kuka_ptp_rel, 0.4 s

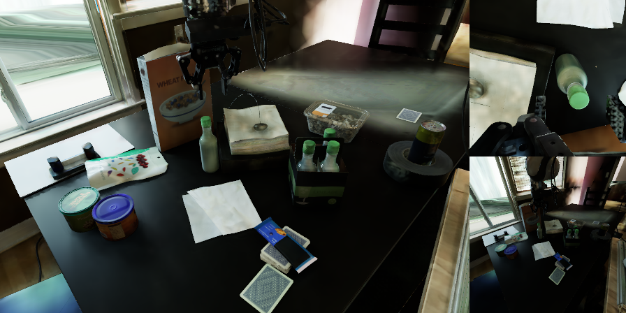R joints 8 21 -6 -107 1 129 35, 636 25 245, 1 -2 -100, 53 85 -1, 55. Camera 198 505 534, 50 -63 -59, -80 -60 -3

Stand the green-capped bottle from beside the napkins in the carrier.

PTP_REL {A1 -0.59, A2 2.53, A3 0.13, A4 2.48, A5 0.25, A6 0.11, A7 -0.04}
GRIP(55.0)
